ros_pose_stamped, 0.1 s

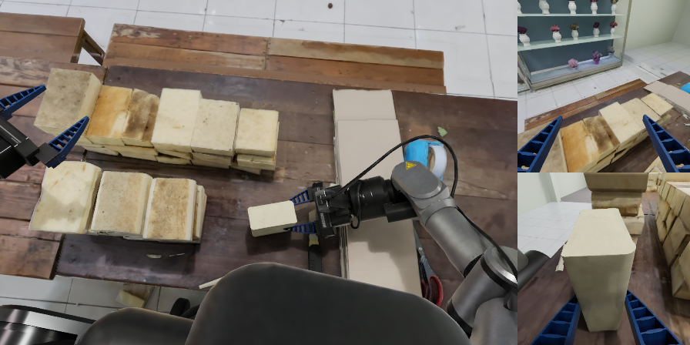R 293 -18 79, -34 86 -38, 93 37 2, 47. L 343 404 359, 88 -40 -24, -40 -92 4, 101. Camera 137 16 883, 30 6 -95, 21 -98 0
right_pose: {position: {x: 0.2929, y: -0.0185, z: 0.0789}, orientation: {x: -0.460, y: -0.693, z: -0.318, w: 0.455}}
right_gripper: {position: 0.0473}
left_pose: {position: {x: 0.3426, y: 0.4039, z: 0.3588}, orientation: {x: 0.775, y: -0.150, z: 0.598, w: 0.140}}
left_gripper: {position: 0.1010}

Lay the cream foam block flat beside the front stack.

right_pose: {position: {x: 0.2915, y: -0.0159, z: 0.0955}, orientation: {x: -0.435, y: -0.723, z: -0.341, w: 0.414}}
right_gripper: {position: 0.0042}
